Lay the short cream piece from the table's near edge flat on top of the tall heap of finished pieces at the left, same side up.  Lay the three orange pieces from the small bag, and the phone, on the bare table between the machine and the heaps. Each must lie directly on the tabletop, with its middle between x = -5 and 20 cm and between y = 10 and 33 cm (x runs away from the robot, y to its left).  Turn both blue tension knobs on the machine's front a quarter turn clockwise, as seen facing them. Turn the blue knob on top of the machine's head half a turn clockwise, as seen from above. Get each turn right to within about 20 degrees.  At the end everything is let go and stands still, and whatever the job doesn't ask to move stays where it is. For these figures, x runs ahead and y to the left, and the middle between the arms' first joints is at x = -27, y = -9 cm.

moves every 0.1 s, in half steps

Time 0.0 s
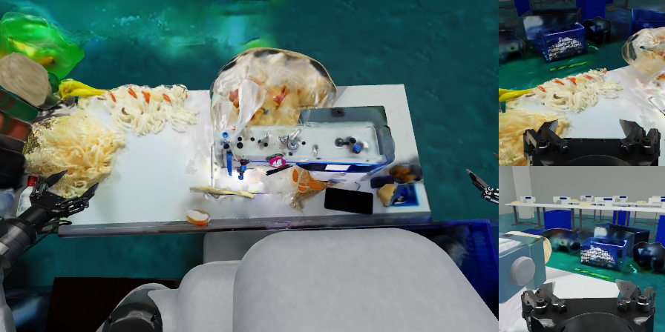C573 R650680308454526585588499548088e624665178 L394681300526557578594503466089e404647157

L509496505499508506500
L520492513498514514500
L518492513500514514500e479456509
L523492511500514514492e479448509
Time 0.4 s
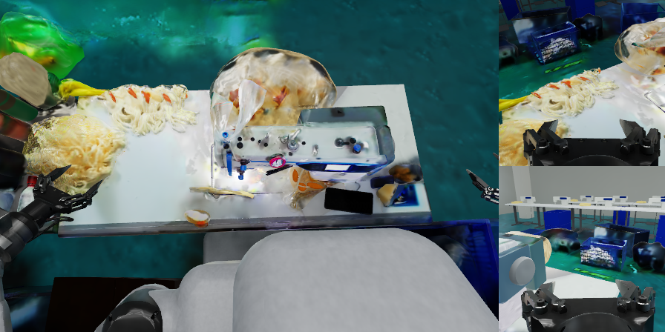C573 R650680308454526585588499548088e624665178 L398680302528559576590511458088e401643158

L521498509496516516492
L526492514498518518494
L518492513498514512500
L521492511500514512494e482466516
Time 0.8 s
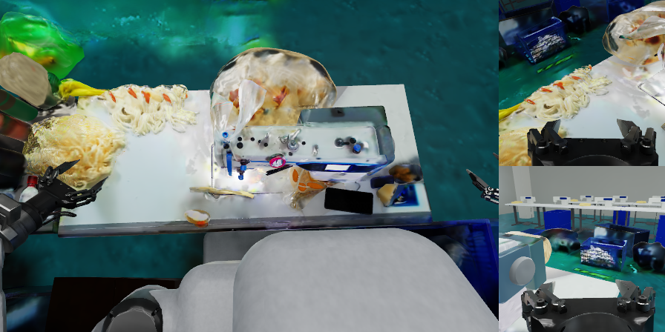C573 R650680308454526585588499548088e624665178 L402679304530563572584519449081e397638162

L520492513500516516495e479460517
L524494513498518516500
L519494511498514512500
L519494511498512512495
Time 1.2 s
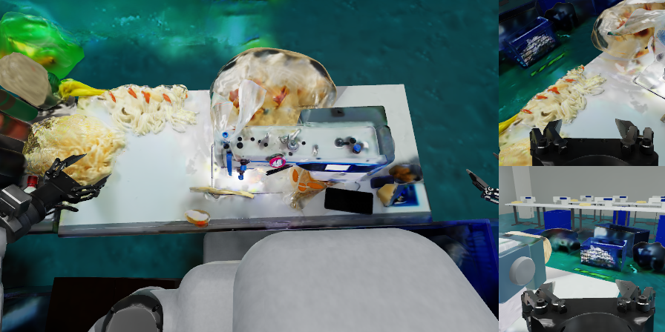C573 R650680308454526585588499548088e624665178 L405677307531566568576526440077e393633166

L522492513498516516495
L528490514500518518500e476480529
L519492511500514512500e483484520
L519494511498514512494
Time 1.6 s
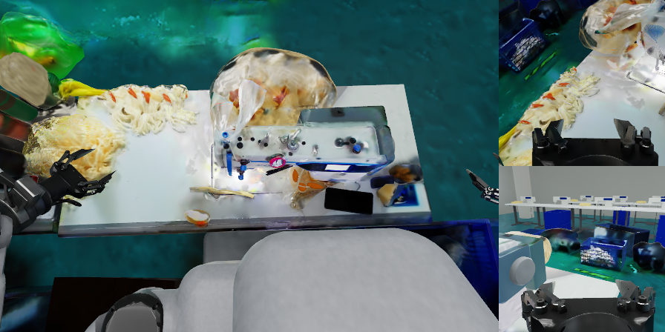C573 R650680308454526585588499548088e624665178 L410676309531570564566533432072e389630170

L520494513498516514494
L524490515500518516500
L519492511500512512500
L521492511498512512495
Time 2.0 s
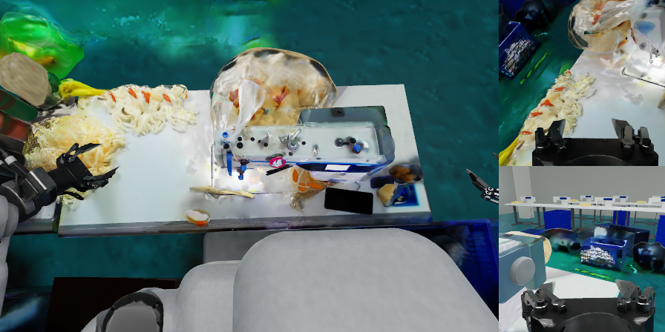C573 R650680308454526585588499548088e624665178 L414675311530574561555538426067e385629176

L522494513498516516495
L526490516500520516500
L519492511500514512500
L519492511500512512495
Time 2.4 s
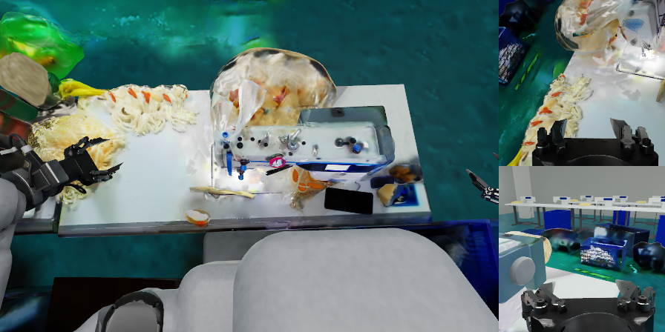C573 R650680308454526585588499548088e624665178 L417673314529577557543543420063e381628183

L522494513498516516495e478510545
L528492516498518516500e475512553
L520488515501514510500
L518488513500512512495
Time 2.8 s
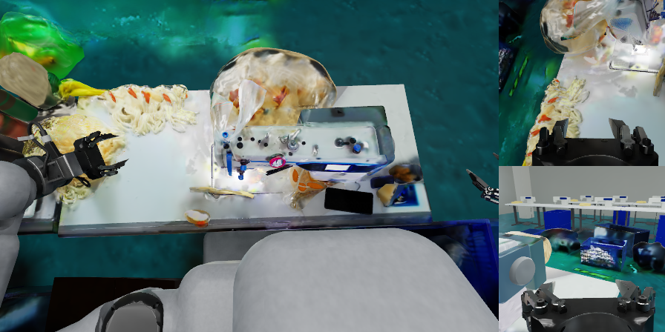C573 R650680308454526585588499548088e624665178 L422672316527581553530545416059e376629191

L520488515500516516495
L526488516500518516500
L518492513501512510500
L518492513501512510495
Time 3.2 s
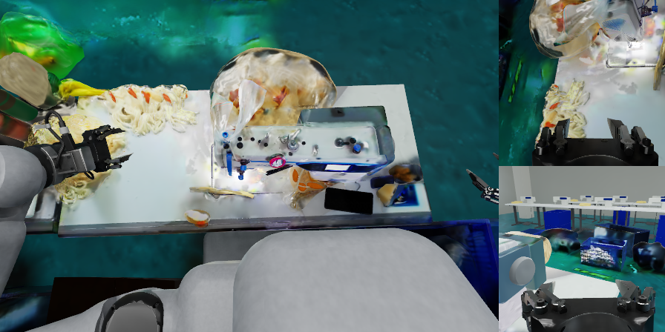C573 R650680308454526585588499548088e624665178 L426670318524583550516547413054e373629200

L520492513498516516495
L526490516500518516500
L518492513501514510500
L519492511498514512495
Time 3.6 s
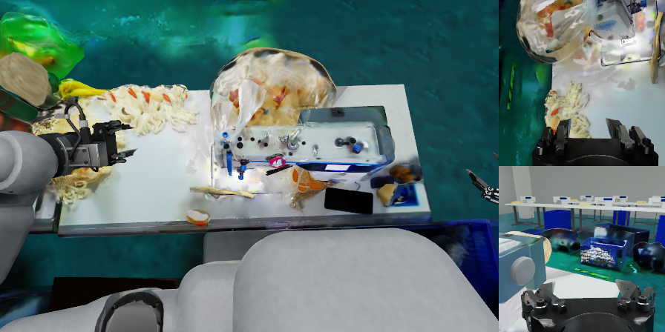C573 R650680308454526585588499548088e624665178 L430669321521586546502547412050e371630210

L520490515498516514495
L528488518500518516500
L518490515500512512500
L523490511501512510495
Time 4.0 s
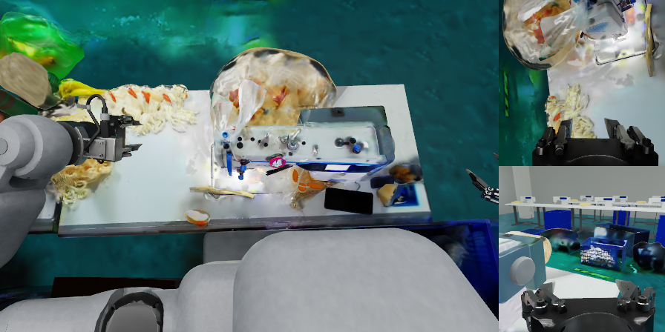C573 R650680308454526585588499548088e624665178 L434668323517589543488545412046e370630222

L523492511500512512495
L531490512500516512500
L529490510500516512500
L527492510500514512500
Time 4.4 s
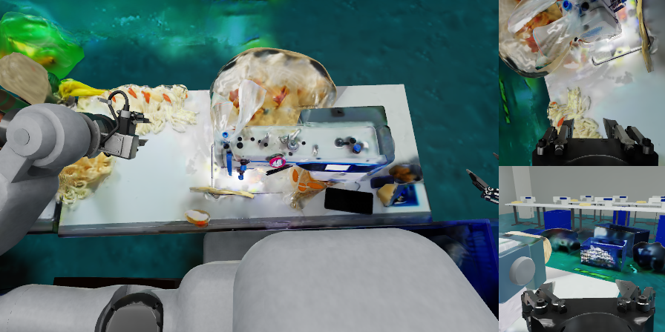C573 R650680308454526585588499548088e624665178 L438667324513590541476543413042e370630232

L529494508500512512500
L529494506500512512500
L527494506500512512500
L524496505501512510500
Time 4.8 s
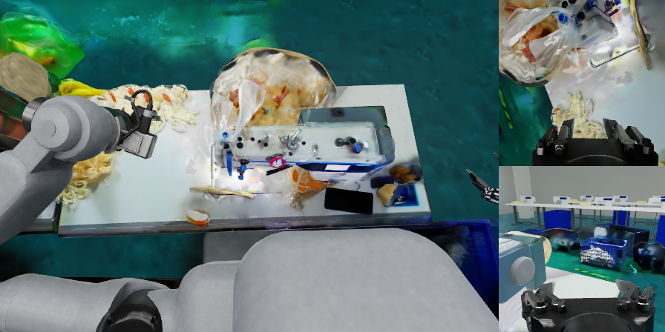C573 R650680308454526585588499548088e624665178 L445666326509591540464541416042e372624240

L524496503501510510495
L526498502499510510495
L530498502498512512500
L530498502498512512500
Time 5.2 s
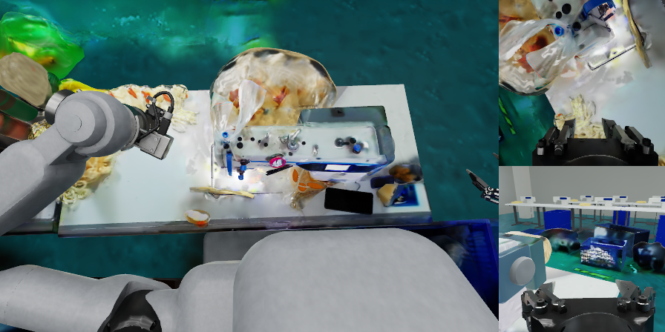C573 R650680308454526585588499548088e624665178 L450666326506592539455537419038e374618247

L528496502501510510500
L522498501501508508500
L524500499499508508500
L526500500499508508500e520452519
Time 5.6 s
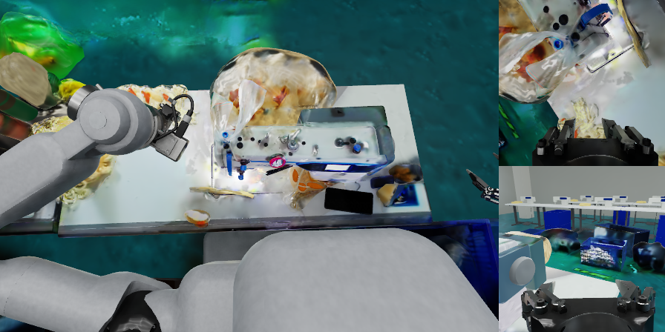C573 R650680308454526585588499548088e624665178 L456666326503592538448534422038e377612253

L528498500499510508500e522446517
L526496502501508510500
L528498502501508510500
L528500500501510510500
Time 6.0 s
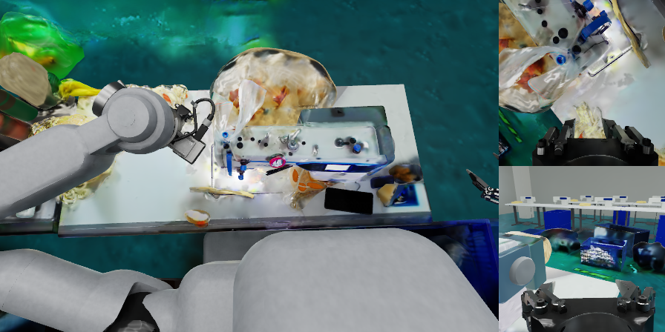C573 R650680308454526585588499548088e624665178 L461666326499593538441530425038e382603257

L520500501499508506500e523450507
L522500501499506506500e526442502
L520496503501506508500
L526498500501508508500
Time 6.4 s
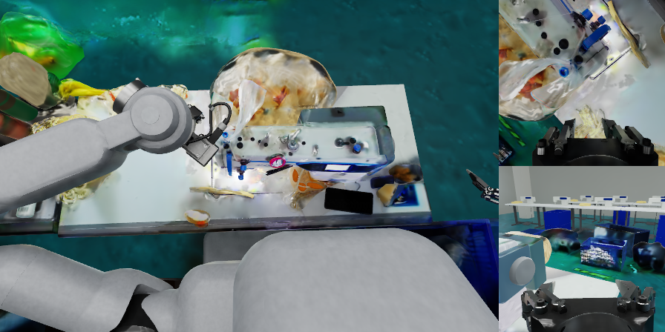C573 R650680308454526585588499548088e624665178 L466666326497593537435527428038e387595260

L529500498501508508500e535450513
L531500498501508508500e541440510
L524498501501506510500
L524498501499506508500
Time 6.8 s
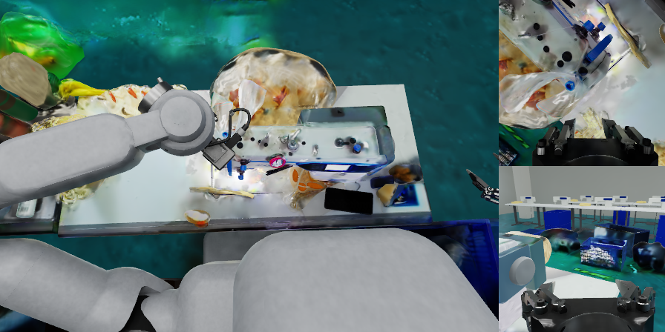C573 R650680308454526585588499548088e624665178 L472666326494593537430523432038e394586263

L522500499499506506500e534456501
L520500499499506504500e537450493
L516498502501504506500
L516498502501504506500
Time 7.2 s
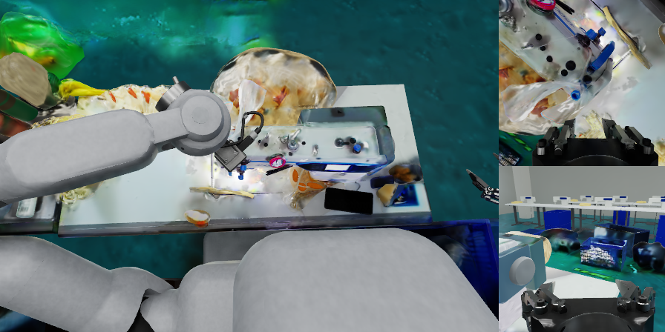C573 R650680308454526585588499548088e624665178 L476667325492592537427520435038e401578264

L516498500501506504500
L516498500501504504500e534460489
L516498500499504504500e538454485
L508496503501504504500
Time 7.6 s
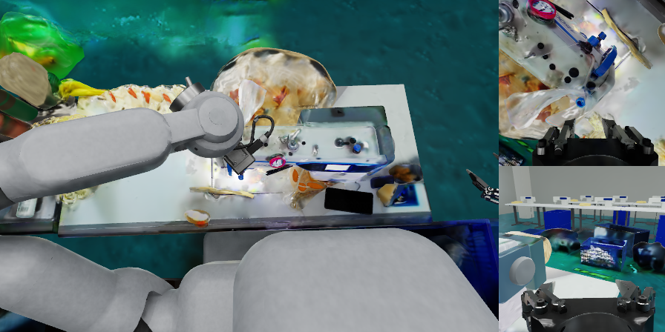C573 R650680308454526585588499548088e624665178 L479667325491592537424518437038e407572263

L510498503502502502500
L510500499499502504500e527474494
L512500500e530470490
L508496503501502504500
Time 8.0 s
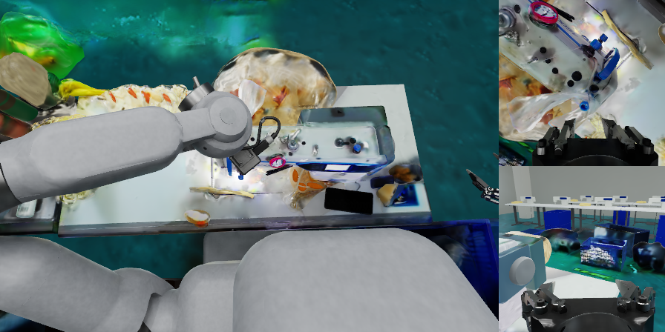C573 R650680308454526585588499548088e624665178 L482667325489592537423516438038e411568263

L508498501
L508498501502504502500
L510498501e521482493
L512498500500504502500e525478491
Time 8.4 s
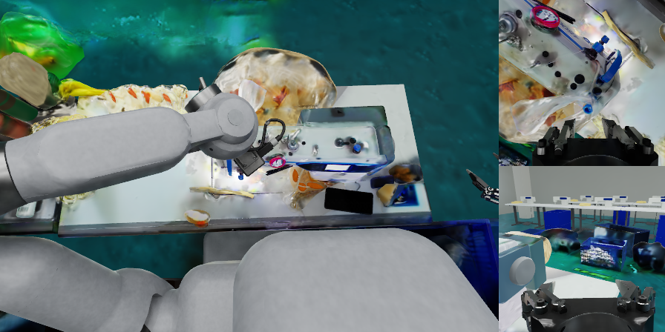C573 R650680308454526585588499548088e624665178 L484667325489592538421515440038e414566263

L508498501
L508498503501502504500
L510500501
L506500501
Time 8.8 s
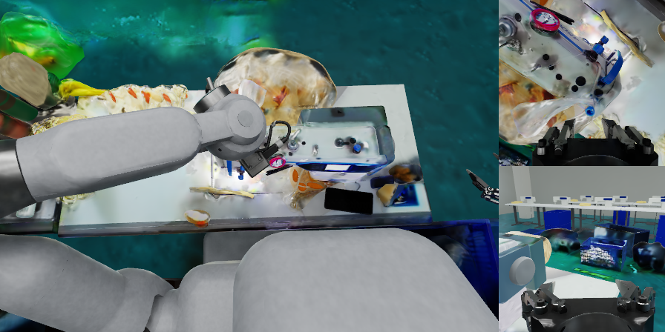C573 R650680308454526585588499548088e624665178 L485667325487592538420513441038e417564263

hold
Le505494495
Le505494495
hold
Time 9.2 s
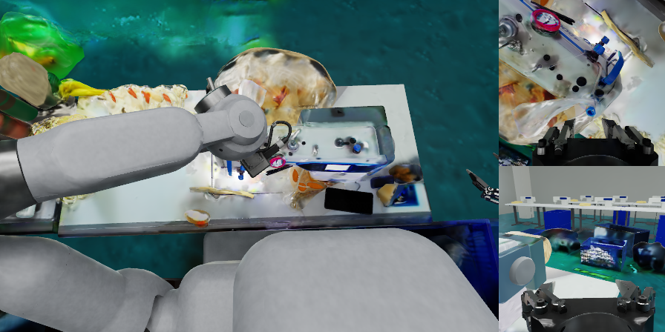C573 R650680308454526585588499548088e624665178 L485667325487592538420514441038e418564262

hold
hold
L502504500
L500510500
L498512498
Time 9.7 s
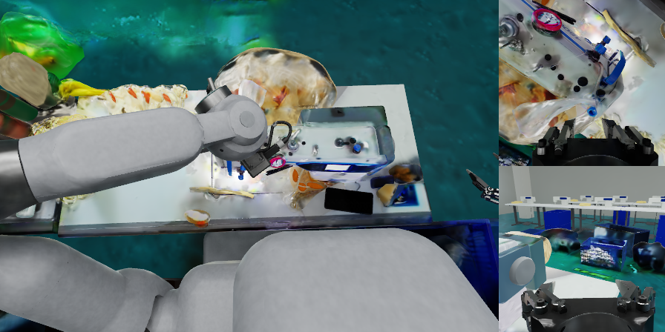C573 R650680308454526585588499548088e624665178 L485668325488591538420514441038e418564263

L498514498
L500514500
L498514498
L498510498e509490493
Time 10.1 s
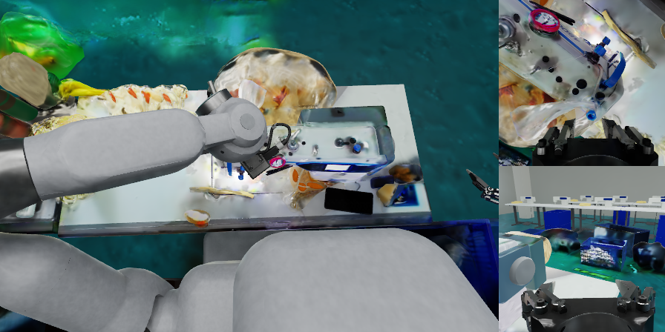C573 R650680308454526585588499548088e624665178 L485670325488592538420514441038e419564263

L498510498498502500494e511490491
L496508499500500500494
L496510499
L498510498
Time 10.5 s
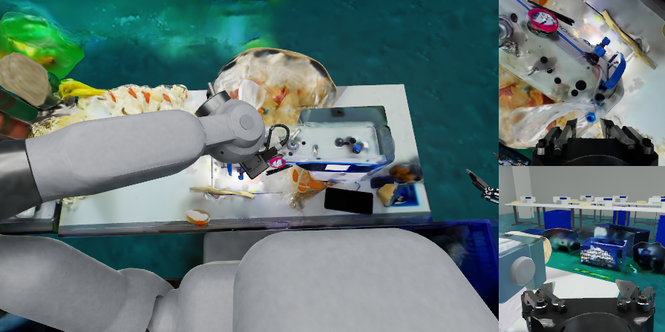C573 R650680308454526585588499548088e624665178 L485671325488592538420514441033e420563263

L500512498
L500514498
L498514498e512492498
L498508498498500502476e511492495
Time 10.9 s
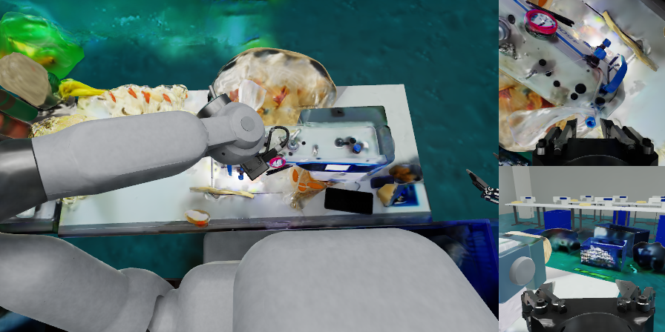C573 R650680308454526585588499548088e624665178 L485673325488592538420514441029e421562263

L496502497500500502476
L498500500500500500483
L500500500500500500493
L500500500500500500493
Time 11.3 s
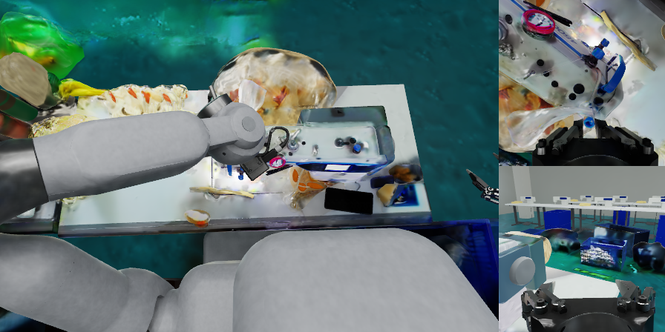C573 R650680308454526585588499548088e624665178 L485674325488592538420513441016e421562263

L500500500500500500493
L500500500502518502490
L500500500503534505490
L502500500504540503490
L502500500504540503490
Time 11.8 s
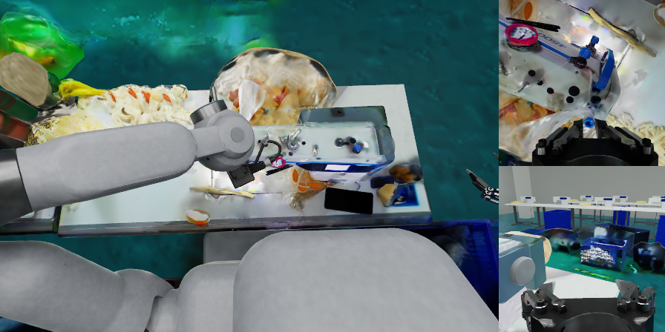C573 R650680308454526585588499548088e624665178 L485674325494591542408512462016e417563260

L500500500504538503490
L502500500503538505490
L502500500503538505490
L502500500504540503490
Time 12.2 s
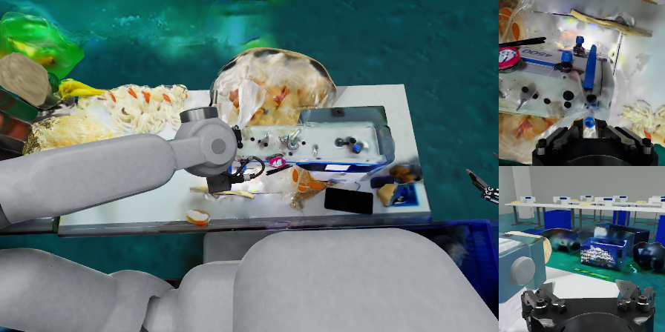C573 R650680308454526585588499548088e624665178 L485673325504590544401509491016e409566256

L502500500504538503490
L502500500504538503490
L502500500504538503490e453538489
L502500500504538503490e451542491
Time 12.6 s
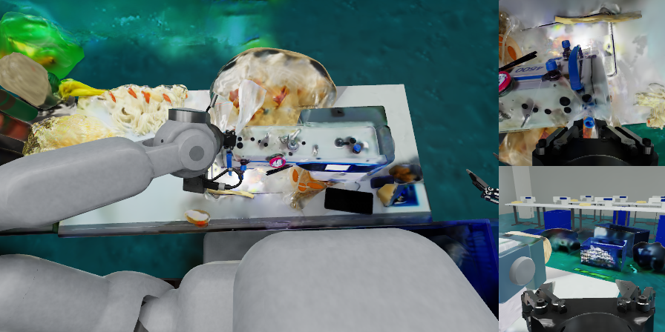C573 R650680308454526585588499548088e624665178 L486674325513589544402506517016e401572254

L502500500504538503490
L502500500504538503490
L502500500502538502490
L502500500502538502490
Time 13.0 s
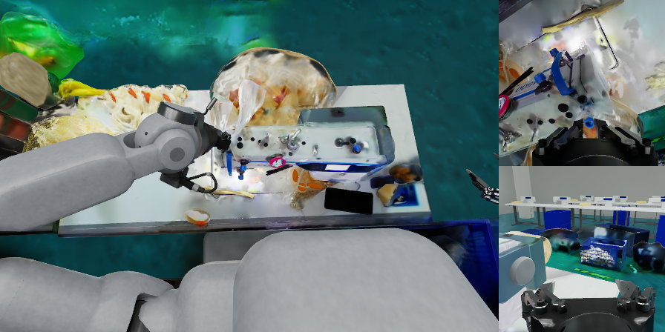C573 R650680308454526585588499548088e624665178 L486674325524588540412502548016e392580252

L502500500502538502490
L502500500504538503490
L502500500504536503490e496498485
L502500500502536502490e519460476
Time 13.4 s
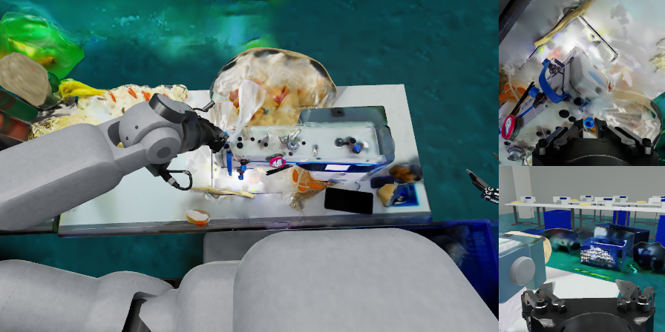C573 R650680308454526585588499548088e624665178 L486674325531588536427498569016e388586250

L500500500501538504490
L502500500503538505490
L502500500504538503490e506492501
L502500500502538502490e512486502
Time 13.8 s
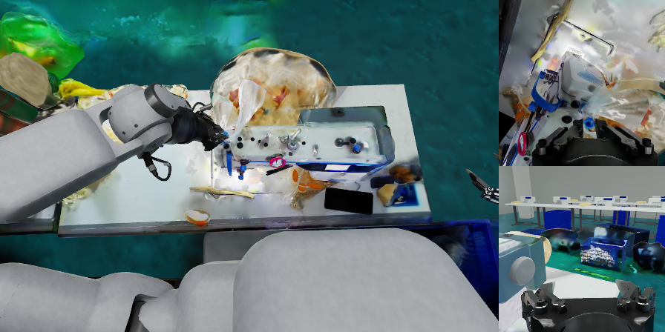C573 R650680308454526585588499548088e624665178 L486674325538589526454493588016e390581249

L502500500502538502490
L502498500503538505490
L502500500501538504490e531466508
L502500500501538504490e537460509
